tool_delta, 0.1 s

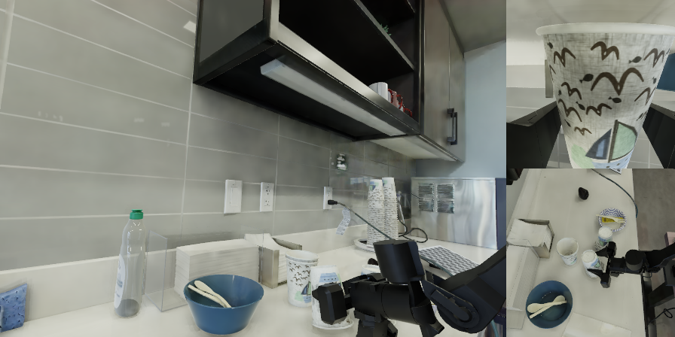R 180 221 567, -52 25 82, -84 1 -54, 67. Camera 295, 0 -8 100, 100 -6 0

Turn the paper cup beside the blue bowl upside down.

R511500494500506500499
